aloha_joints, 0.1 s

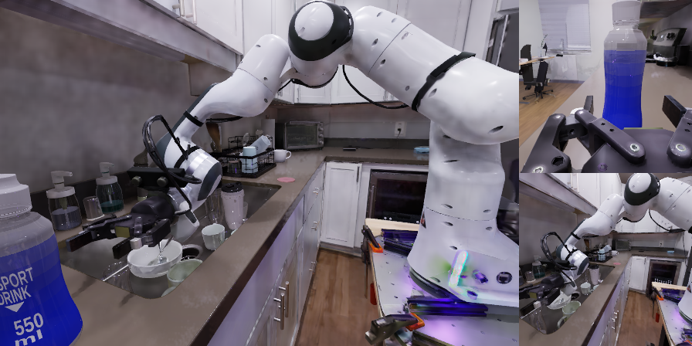R joints -6 50 18 -98 80 99 35, 574 356 99, -14 99 2, 99 14 -1, 88. Camera 217 538 293, 36 -90 -23, -93 -37 -1
[-0.113, 0.874, 0.307, -1.711, 1.399, 1.728, 0.612, 0.99]

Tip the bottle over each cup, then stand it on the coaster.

[-0.052, 0.897, 0.335, -1.689, 1.444, 1.812, 0.607, 1.00]
